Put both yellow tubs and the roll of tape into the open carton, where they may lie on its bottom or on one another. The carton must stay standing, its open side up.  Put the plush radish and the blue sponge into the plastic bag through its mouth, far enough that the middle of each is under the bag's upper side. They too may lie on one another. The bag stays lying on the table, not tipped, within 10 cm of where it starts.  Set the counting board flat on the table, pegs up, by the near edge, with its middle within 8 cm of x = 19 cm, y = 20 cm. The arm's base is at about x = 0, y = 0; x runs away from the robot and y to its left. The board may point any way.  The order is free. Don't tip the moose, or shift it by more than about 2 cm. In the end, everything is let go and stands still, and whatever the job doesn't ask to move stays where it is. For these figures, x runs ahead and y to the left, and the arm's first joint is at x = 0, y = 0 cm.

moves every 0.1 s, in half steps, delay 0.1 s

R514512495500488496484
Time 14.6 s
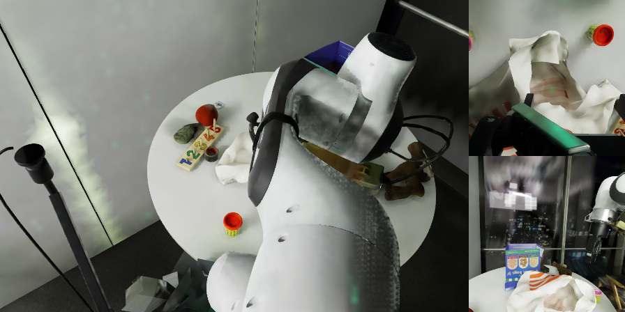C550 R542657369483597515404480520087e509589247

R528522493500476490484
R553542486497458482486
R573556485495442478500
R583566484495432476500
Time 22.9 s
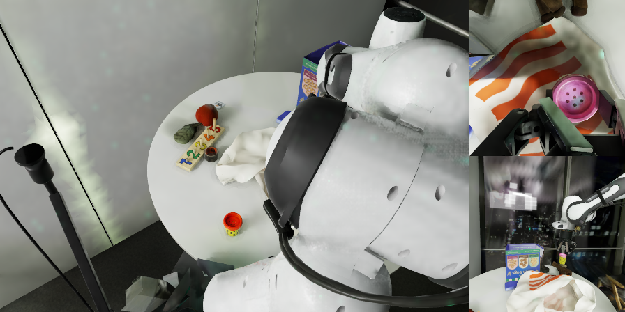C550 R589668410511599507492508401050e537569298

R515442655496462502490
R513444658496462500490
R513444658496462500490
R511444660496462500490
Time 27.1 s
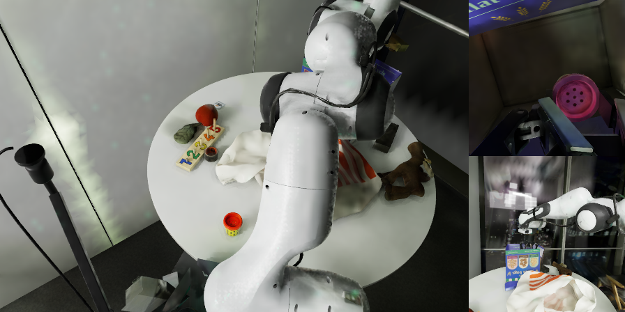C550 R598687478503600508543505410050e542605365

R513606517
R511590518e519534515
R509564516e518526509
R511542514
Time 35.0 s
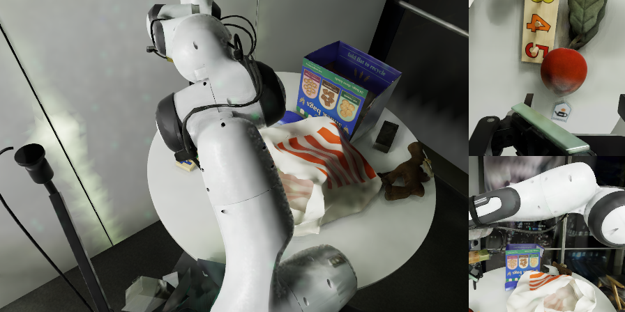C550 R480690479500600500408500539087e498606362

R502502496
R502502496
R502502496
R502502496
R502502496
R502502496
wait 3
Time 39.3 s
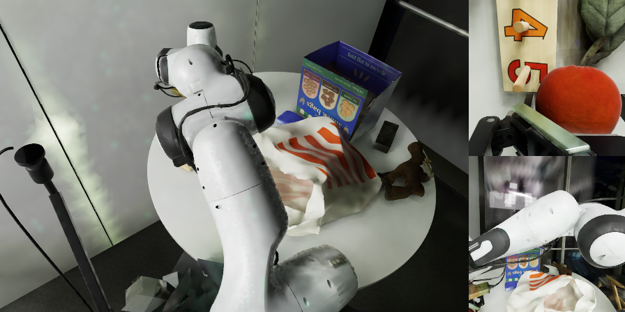C550 R481721479499600500412499547087e496616367

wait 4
R502498496500500500460
R502498496500500500460
R502498496500500500460
R502498496500500500460
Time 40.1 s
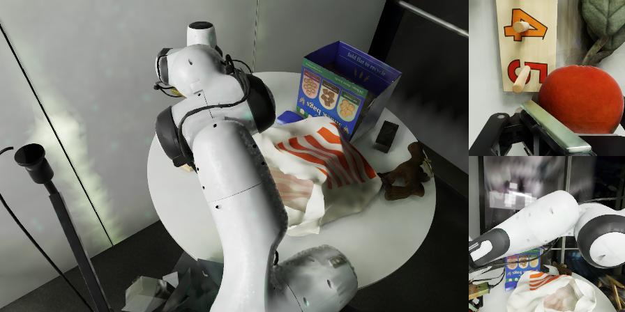C550 R481721479499600500412499547071e496616367

R502500496500500500460
R502500496498500500460
R502500496498500500460
R502500496
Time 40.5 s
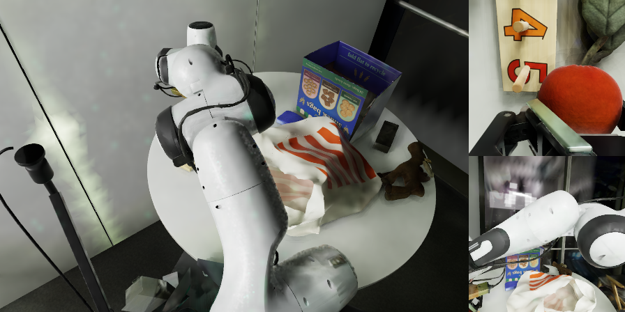C550 R481721479499600500412499547067e496616367

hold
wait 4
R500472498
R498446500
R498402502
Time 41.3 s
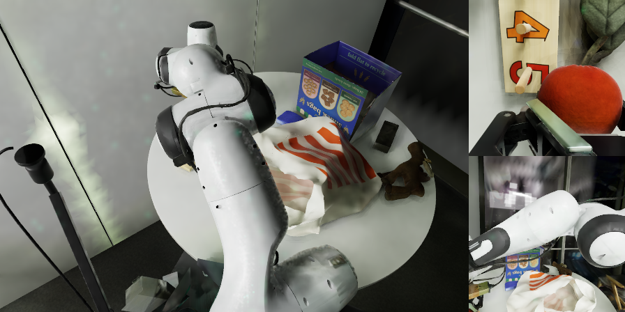C550 R481720478499600499412500547067e496615366

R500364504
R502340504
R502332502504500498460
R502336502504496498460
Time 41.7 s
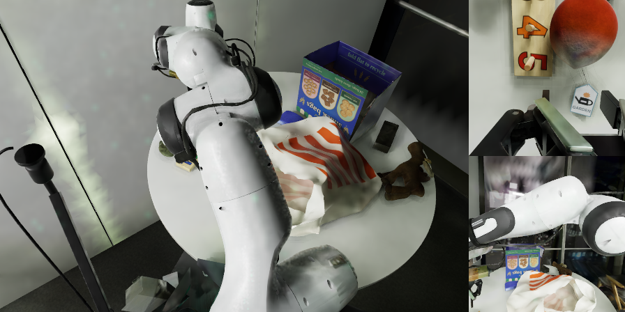C550 R481702478499600499412499547052e498609364

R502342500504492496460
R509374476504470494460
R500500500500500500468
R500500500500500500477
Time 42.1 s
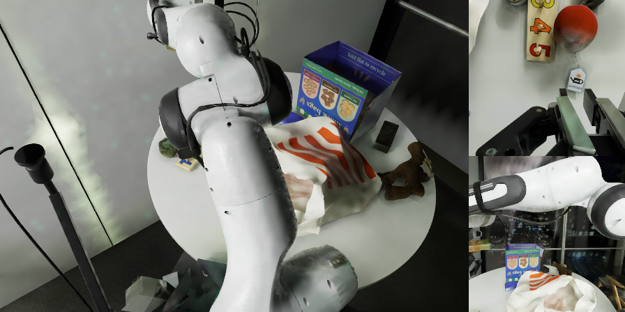C550 R481679477499600500410500543018e500602360

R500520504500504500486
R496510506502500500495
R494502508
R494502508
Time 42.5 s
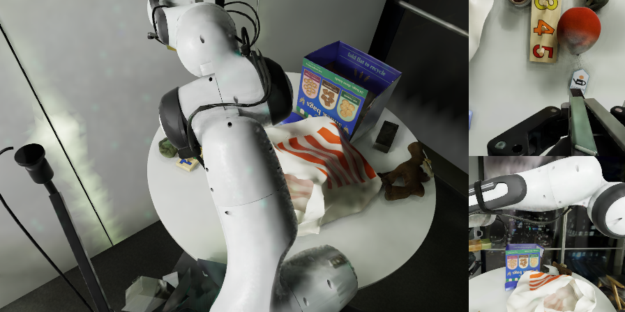C550 R482680477500600499410501543000e500602360

R480512493502512502540
R465522480502522502540
R440542457504538500540
R421554437506552502540
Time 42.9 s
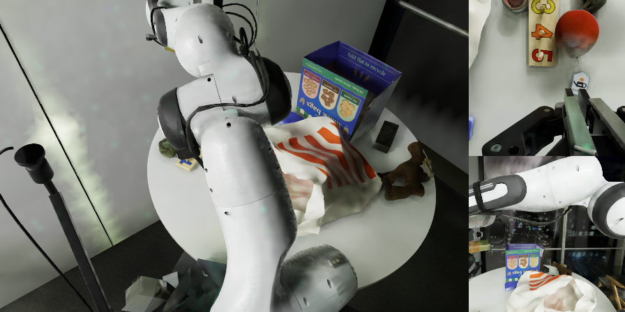C550 R480682475501600498413502549015e499602359

R423550435506550502540
R437540437506544504540
R466520457506530506540
R489506476506518506540
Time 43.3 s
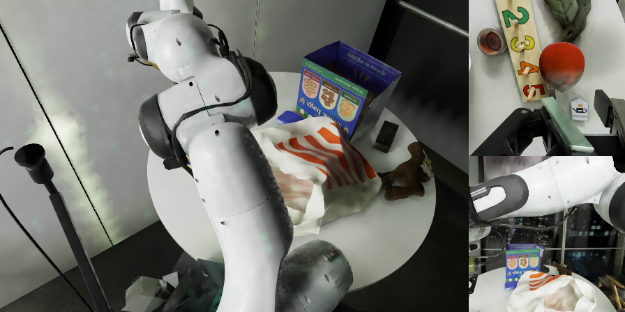C550 R468691466503600498427503568053e494599354

R500496490506510506534
R502494496506508506525
R498496498506506506516
R494498498504504506508
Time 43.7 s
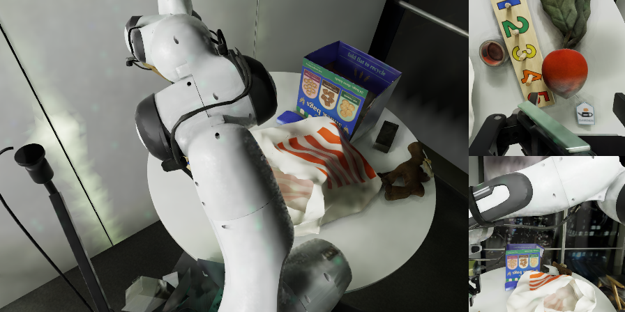C550 R469691465502600499429502570083e493597352

R494498496504502504500
R494498498
hold
hold
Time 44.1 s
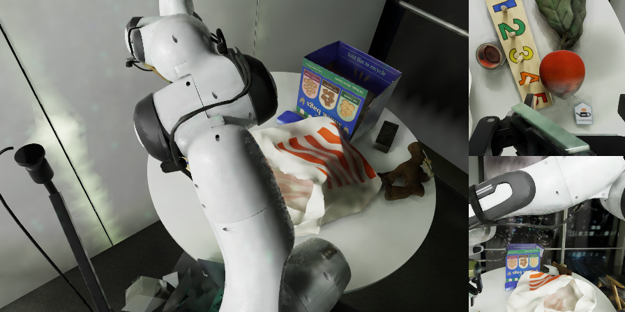C550 R468690465500600501430500571087e493596351

hold
hold
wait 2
R504530502500506500500
R506560504498512500500
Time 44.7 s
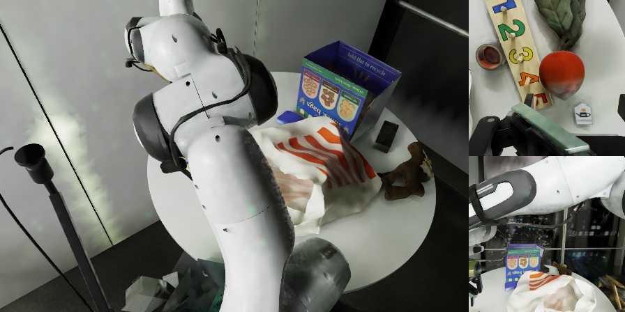C550 R468690464500600501430499572087e493596351

R508586504498518500500
R508602508498516500500
R506606510500514498500
R505586512500510498500
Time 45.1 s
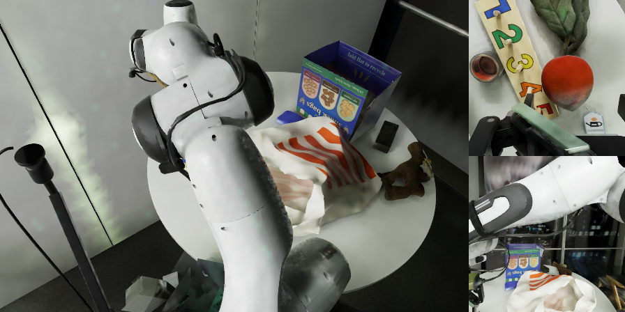C550 R469701464499600500436499577087e492598352

R502574510500506498500
R498562510
R496554510
R494542508
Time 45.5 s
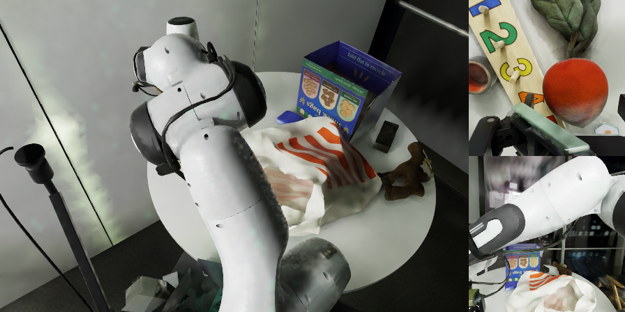C550 R470711464501600500439500579087e490602354

R494538508
R494536508
R494534508
R494534508
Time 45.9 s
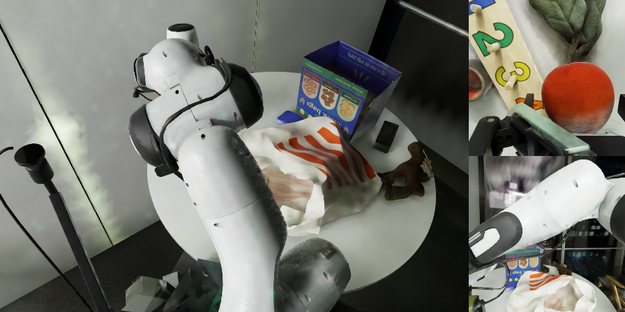C550 R470715464501600501439500579087e489604355

R494534508
R494534508
R496534508
R496528508
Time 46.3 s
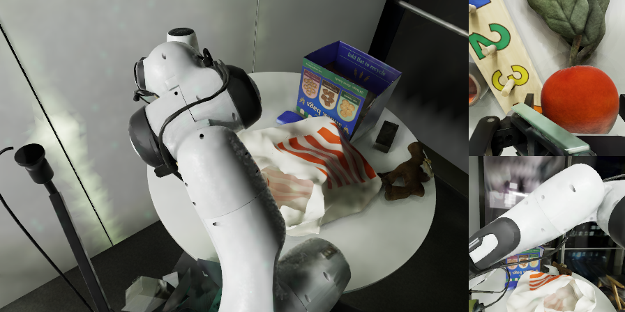C550 R470718464501600501439500579087e488605356

R496522508
R494516508
R494514508
R496512508
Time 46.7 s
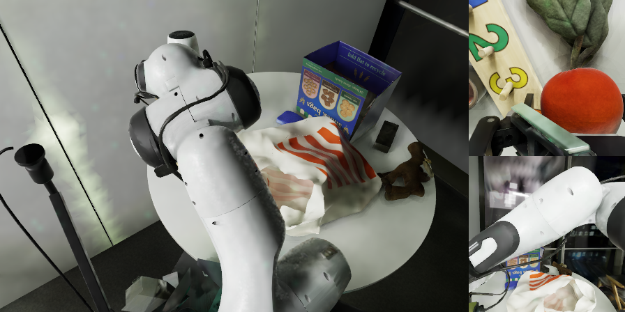C550 R470720464501600500439500579087e488606357

R496508510
R496502510
R496500508
R498498504
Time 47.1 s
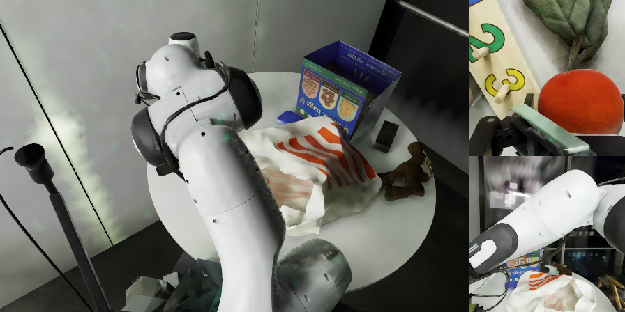C550 R470721465500600501439500579087e489607357

hold
hold
hold
R502500496
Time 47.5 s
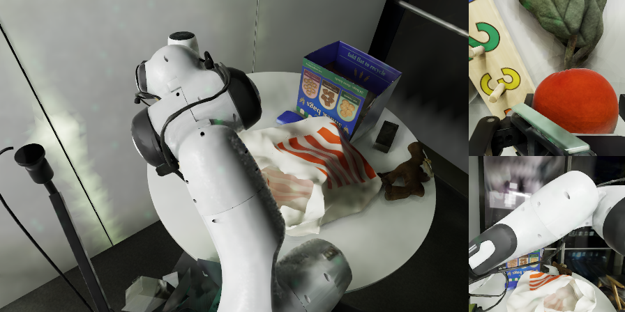C550 R469721465500600501439499579087e489607358

R502500496
R502500496
R502498496
R502498496
R502498496
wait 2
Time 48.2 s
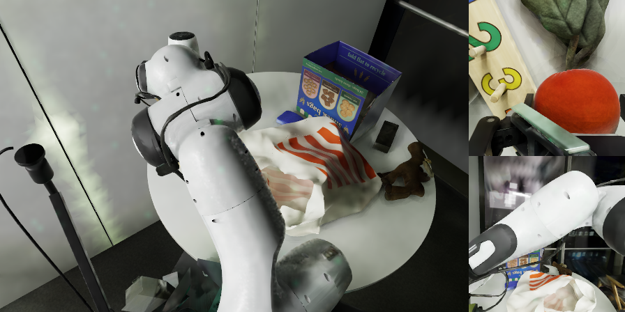C550 R469721465500600501439500579087e489607358

hold
hold
R502498500500502500460
R502498500500502500460
R500498500500502500460
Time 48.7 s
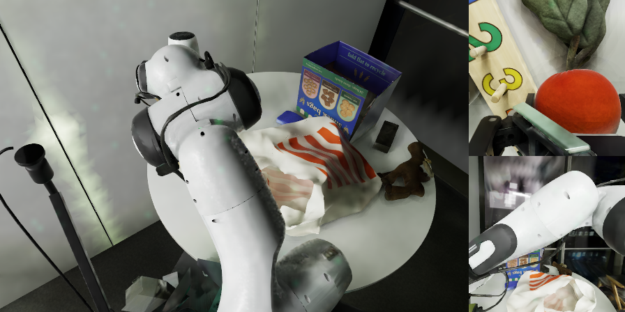C550 R469721465500600500439500579080e489607358

R500498500500502500460
R500500498500502500460
R500500498500502500460
R500500498500502500460
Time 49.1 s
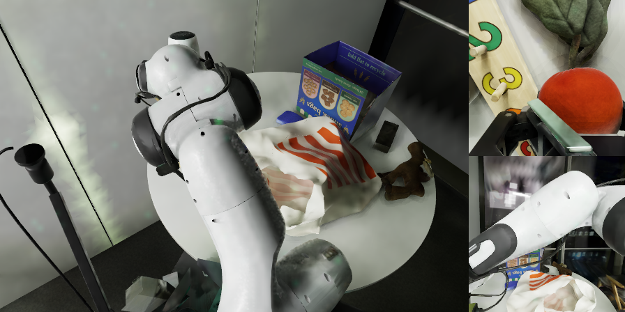C550 R469721465500600500439500579066e489607358

hold
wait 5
R500474498
R500448498
R500402498
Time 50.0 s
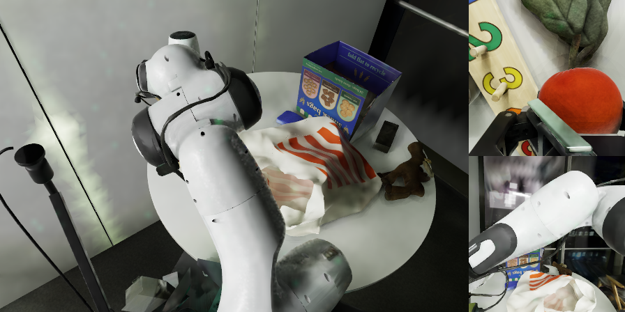C550 R470720465500600500439500580066e489606357

R498366498
R498342498502496500490
R502334498
R504336496502492496490
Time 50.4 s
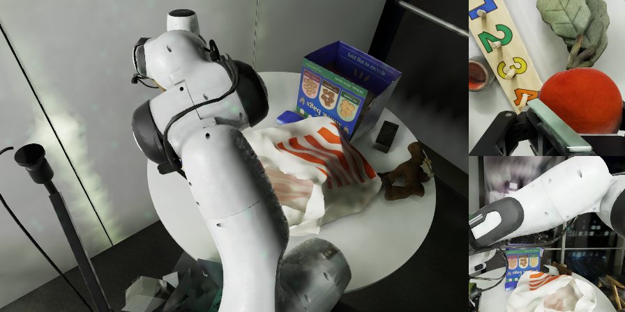C550 R469703465498600500439499579066e491601354

R506340496502488494490
R517372477502466492490
R526404461504444490490
R536442444503428488490
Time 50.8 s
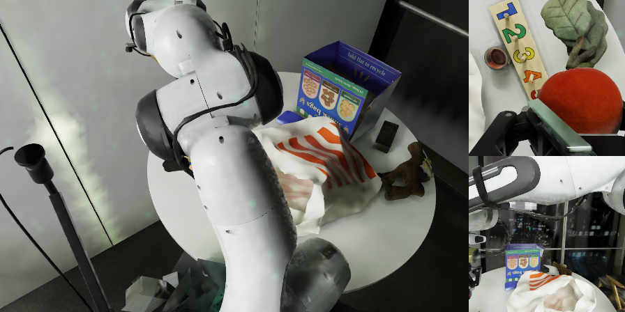C550 R469680464498600500433499574066e495593349

R539468430501418488490
R540486418502414490490
R540494416502412492490
R538498416504412494490
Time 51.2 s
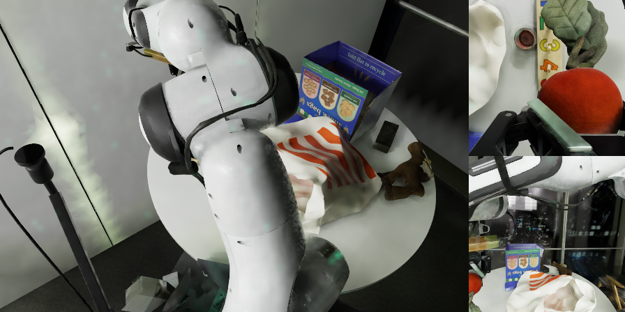C550 R475673456504600500411504545066e500586341

R534500416504410494490
R532500416504410494490
R530500417504410496490
R530500417502410496490
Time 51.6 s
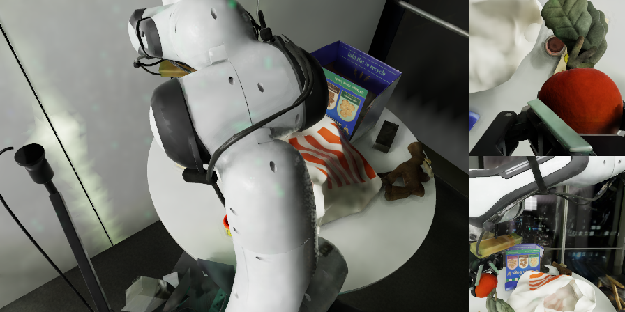C550 R481674445508600500400508506066e506578333

R530500419502408494490
R530498419502408494490
R528498421502408494490
R527498423502408496490
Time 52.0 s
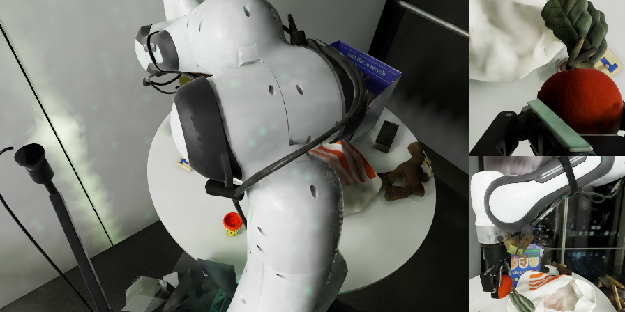C550 R487674433512599500407511465066e515573324

R527498425502408496490
R527496425502408494490
R525496425502408494490
R523496425502408494490
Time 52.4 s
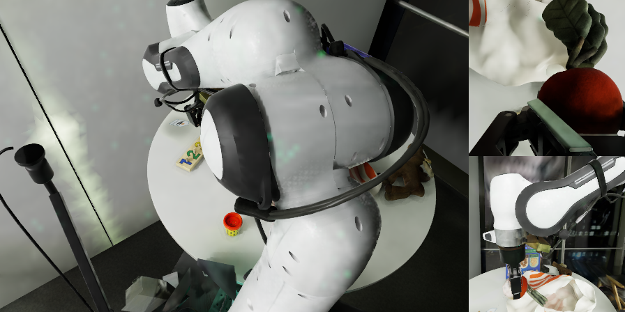C550 R493675422515599501430511430066e523570315

R523496427500408494490e570492413
R523494427500408494490e568498413
R527494431500408494490
R531494433500410494490
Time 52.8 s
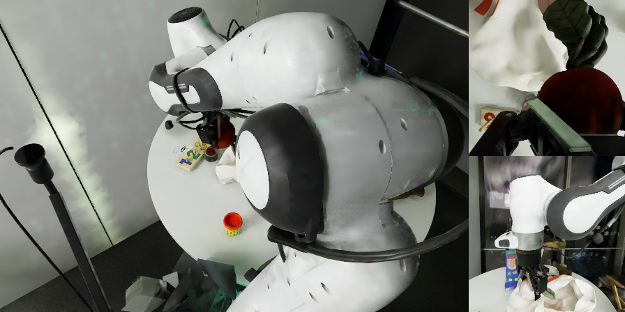C550 R497676410518598502465508407066e532569306

R531494435498410494490
R531494433498410492490
R531492433496410492490
R533492428496410490490
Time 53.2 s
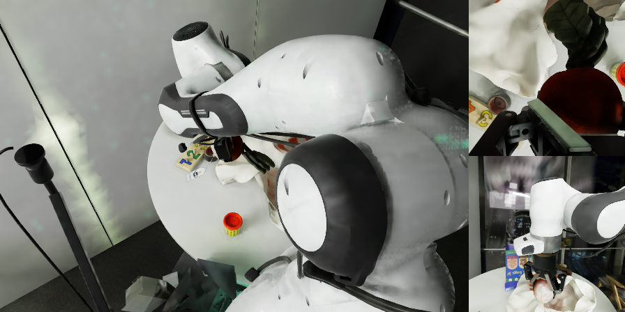C550 R503676400521598504505503400066e541570296

R533490426494410490490
R533492426494410490490
R531494427492410490490
R539522428492418492490
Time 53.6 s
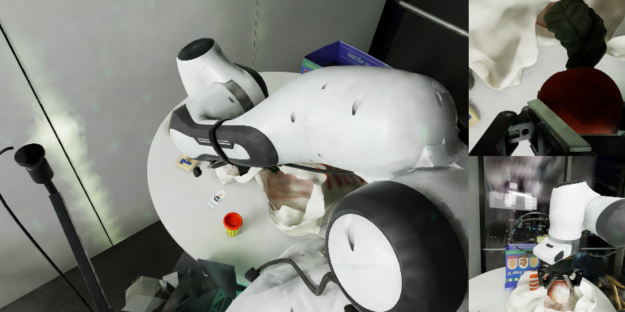C550 R509677389525597506544494411066e551573287

R549548432494426494490
R546564450498448498490
R537568466502466502490
R516544489506478504490
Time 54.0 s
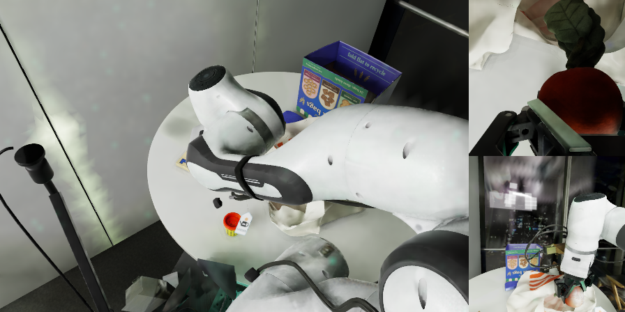C550 R517684379528596506567485428066e559578279

R502522504508482506490
R493504514510486506490
R491496518510486506490
R493494520510488506490
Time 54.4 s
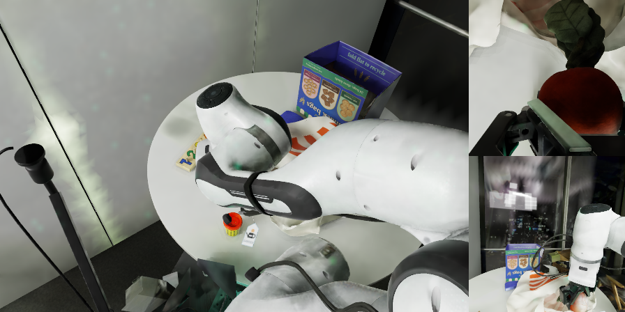C550 R519689376528596506570485430066e561580277

R493494518510488506490
R495496514508490504490
R496498506504494504490
hold
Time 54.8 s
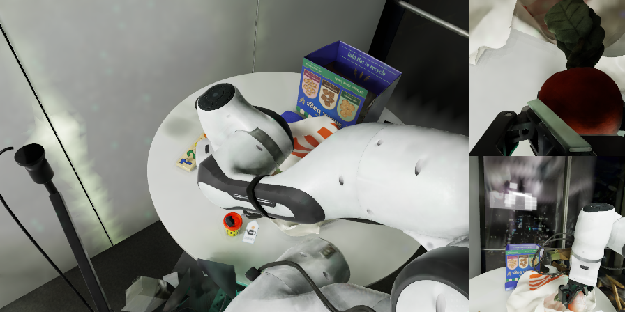C550 R518688378526596511573488433066e562581276

hold
hold
hold
hold
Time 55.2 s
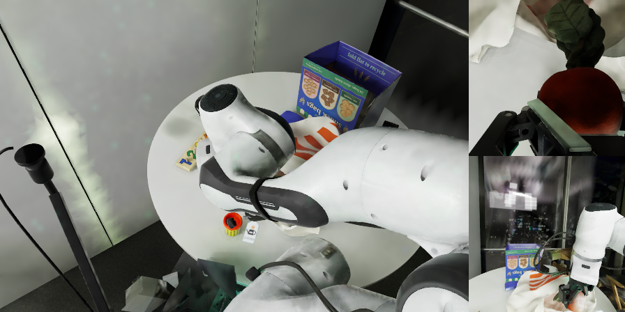C550 R518688378524596512574490434066e562581275

hold
R523514517498500498490
R545528530498498498490
R547532532
R556540536
R560546539496502496490
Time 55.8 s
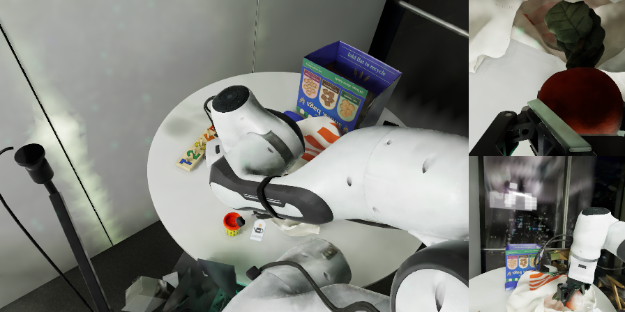C550 R523691381524596513575490434066e561580276

R550540536496502494490
R556546536498508490490
R560550541501514486490
R554544538501516486490
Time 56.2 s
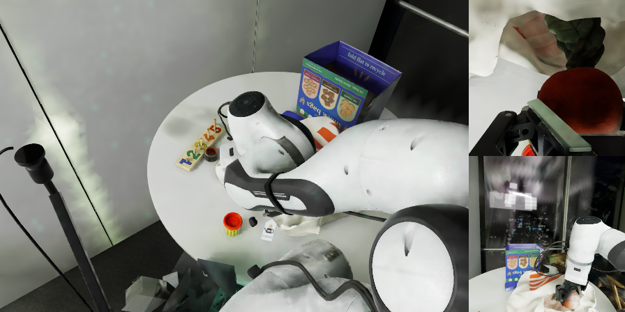C550 R531698385525596512574490433066e557577281

R558548537507518474490
R562550539512518463490
R562550541516514453490
R558546539518510449490
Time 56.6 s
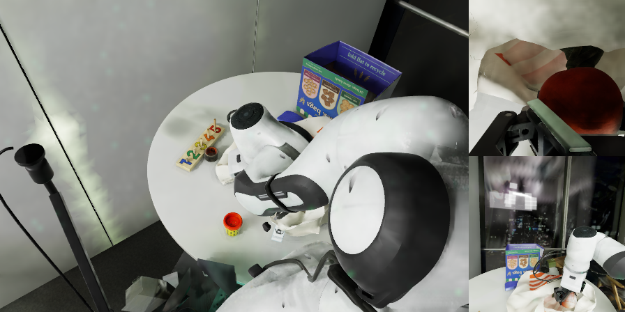C550 R539704388535593514569485429066e550573289

R548534544518504447490
R542524548520498447490
R540514550520492451490
R538506548518492455490
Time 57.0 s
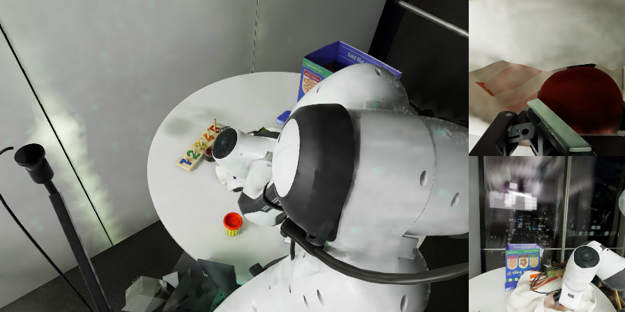C550 R546710391555580522565475428066e539570302

R534500545516492461490
R528496543515492467490
R522494539515492473490
R518492537515492477490
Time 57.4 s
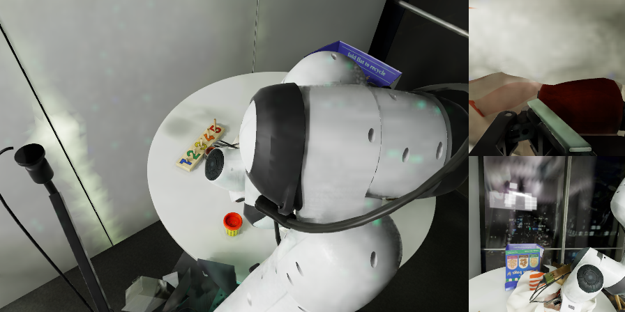C550 R551711395566569530565469431066e532569310

R516492535515494477490
R516492535513494479490
R512492534513494481490
R507492530511496485490
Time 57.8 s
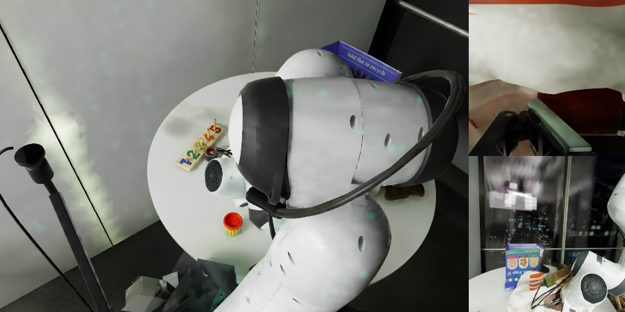C550 R554711397569563536566466433066e530570313

R503492526510498490490
R499492524510500492490
R499490522510502492490
R499490522510502492490
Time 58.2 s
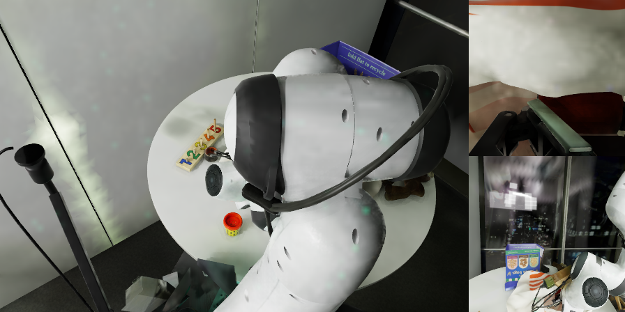C550 R555711398570561538566465434066e528570315

R497490522510502494490
R497494518508502494490
R497498512
R498500506
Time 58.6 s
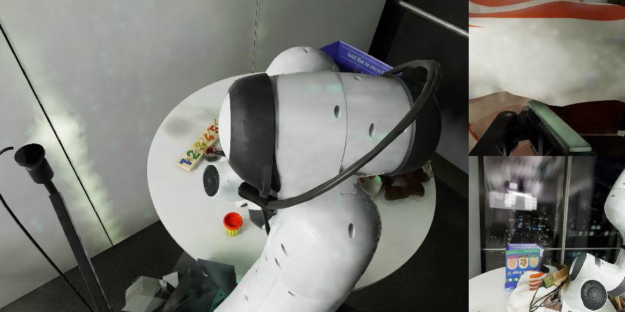C550 R554710401572557539565465432066e527570316

hold
hold
hold
hold
